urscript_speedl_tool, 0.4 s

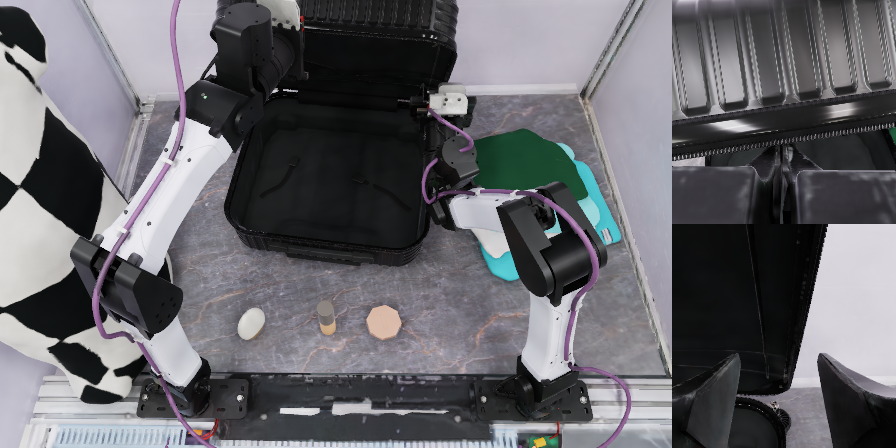R 168 703 688, 7 -32 94, 99 -7 -9, 60. L -81 553 648, 30 20 93, 95 0 -31, 0. Camera 969, -3 87 49, 100 4 0

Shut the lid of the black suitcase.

speedl(in_tool([0.008, 0.092, -0.045, 0.17, -0.27, 0.37]), a=5) # right
rq_move(77) # right
speedl(in_tool([-0.008, 0.001, -0.004, 0.00, 0.00, 0.00]), a=5) # left
rq_move(255) # left
